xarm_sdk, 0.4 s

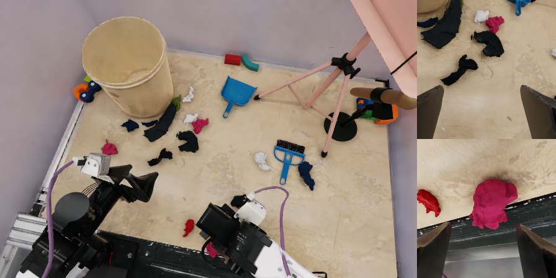R 89 -30 67, 5 8 -100, -50 -86 -9, 75. L 230 219 147, 91 -26 -33, -13 -92 37, 90. Camera 147 10 755, 32 6 -94, 19 -98 0
right.set_servo_cartesian([88.7, -29.6, 67.1, -174.8, -0.2, -29.9])
right.set_gripper_position(711)
left.set_servo_cartesian([229.8, 218.7, 147.4, 131.5, -60.3, 36.7])
left.set_gripper_position(850)

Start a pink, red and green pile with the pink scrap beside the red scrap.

right.set_servo_cartesian([74.2, -28.1, 63.4, -180.0, 0.0, -30.5])
right.set_gripper_position(707)
left.set_servo_cartesian([229.8, 218.7, 147.5, 131.4, -60.3, 36.7])
